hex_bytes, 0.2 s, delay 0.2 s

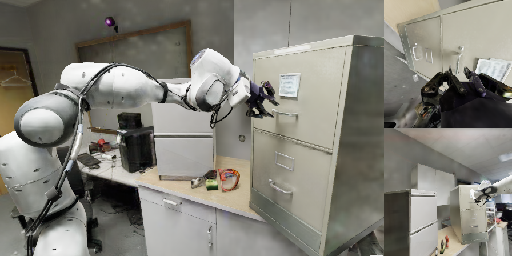R 289 127 710, 79 54 31, 48 -84 24, 44. Camera 681, -1 25 97, 100 5 0

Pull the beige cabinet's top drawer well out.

80080289B7FA8087FC7E5
